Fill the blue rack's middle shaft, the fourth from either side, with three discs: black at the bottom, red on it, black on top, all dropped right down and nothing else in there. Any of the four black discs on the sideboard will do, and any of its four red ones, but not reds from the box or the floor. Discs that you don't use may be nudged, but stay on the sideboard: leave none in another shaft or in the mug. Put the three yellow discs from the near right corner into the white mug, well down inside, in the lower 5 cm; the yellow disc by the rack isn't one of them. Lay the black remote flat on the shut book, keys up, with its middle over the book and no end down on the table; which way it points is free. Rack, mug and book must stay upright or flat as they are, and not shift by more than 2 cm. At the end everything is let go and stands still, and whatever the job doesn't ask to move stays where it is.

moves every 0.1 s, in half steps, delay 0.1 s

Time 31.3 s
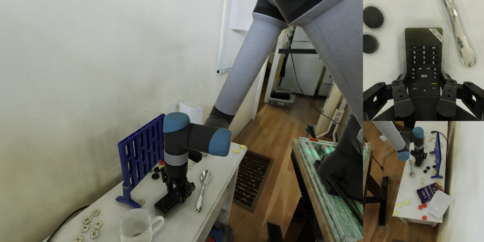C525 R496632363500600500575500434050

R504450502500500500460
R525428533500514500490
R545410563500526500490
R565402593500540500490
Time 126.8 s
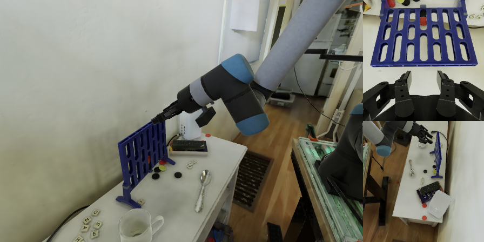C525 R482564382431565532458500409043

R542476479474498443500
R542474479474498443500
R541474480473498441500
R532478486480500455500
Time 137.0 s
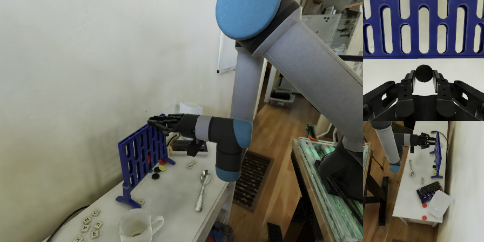C525 R475568385409506541459500409029

R484500506502500505490
R487500505
R487500505502500505490
R490500504
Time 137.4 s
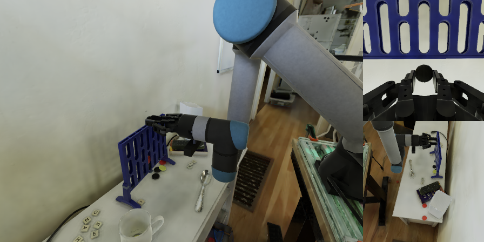C525 R473568386409504541459500409029

R490500502
R492500503
R493500501
R493498501501500503490
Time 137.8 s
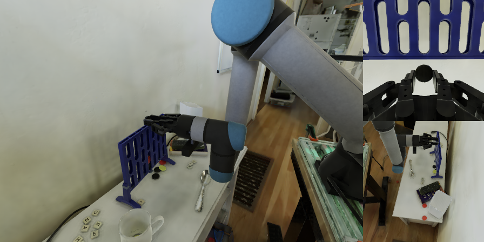C525 R472568386409503541459500409029

R492500503
R492500503
R492500503
R492500503501500503490
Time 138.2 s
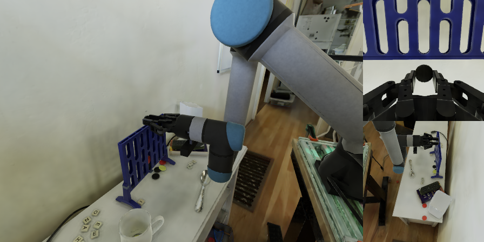C525 R471568387409502541459500409029

R492500503
R493500501
R493500501501500503490
R495500502
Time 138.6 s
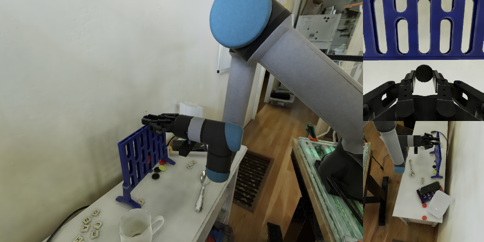C525 R470568387409501541459500409029

R496500500
hold
hold
hold
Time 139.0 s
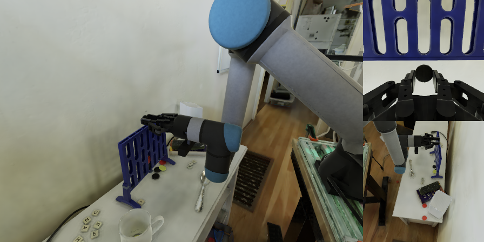C525 R469568387409500541459500409029

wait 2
R500502500
R500504500
R500506500
R499508502
R499506502
R499506502
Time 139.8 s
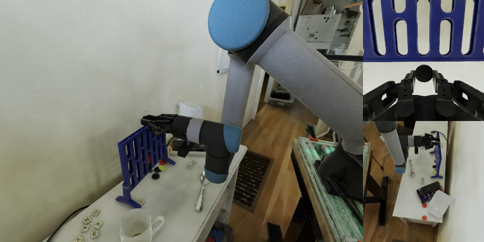C525 R469568387409500541459500409029

R500506500
R500508500
R500508500
R500508500
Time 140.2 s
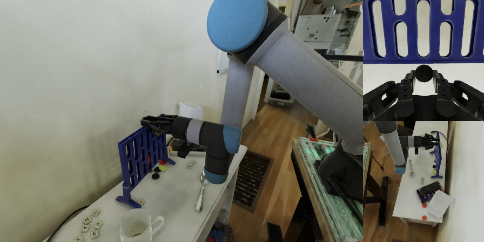C525 R469569387409500541459500409029

R500508500
R500508500
R499508502
R499508502
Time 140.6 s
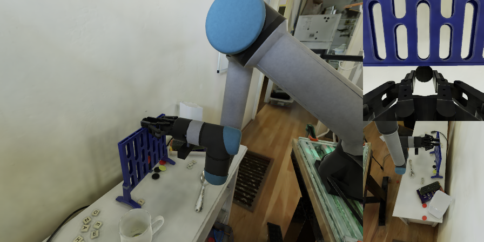C525 R469570387409500541459500409029

R499508502
R500508500
R500508500
R500506500
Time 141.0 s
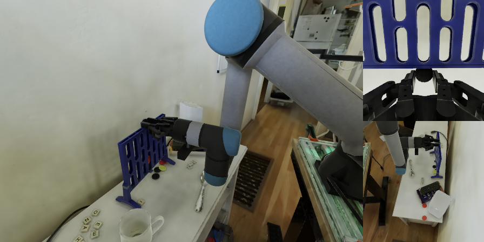C525 R469571387409500541459500409029

hold
hold
hold
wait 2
R500500500500500500516
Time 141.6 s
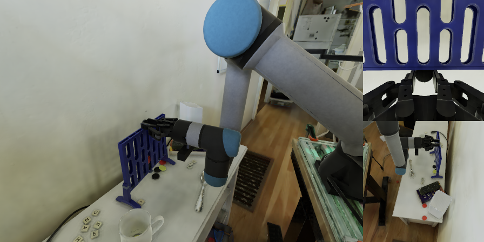C525 R469572387409500541459500409029

R500498500500500500516
R500498500500500500516
R500498500500500500516
R515488496499500497510
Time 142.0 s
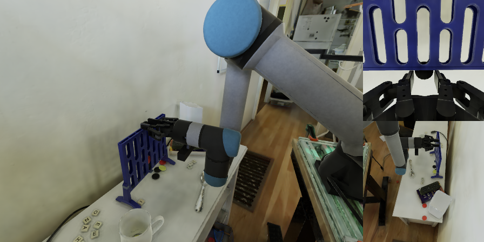C525 R469572387409500541459500409045

R529476488496500494500
R539470484490500478500
R545466480484500465500
R548466479480500455500
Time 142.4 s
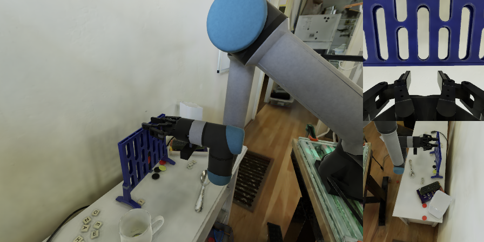C525 R472570386409504541459500409045

R548468479477500447500
R551470478474500443500
R553470477473500441500
R553470477473500441500
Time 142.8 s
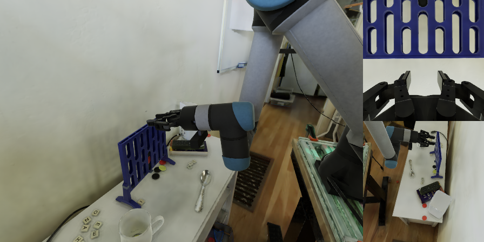C525 R478566383413530539459500409045

R555470478473500441500
R556470476473500441500
R558470477474500439500
R558470477474500439500
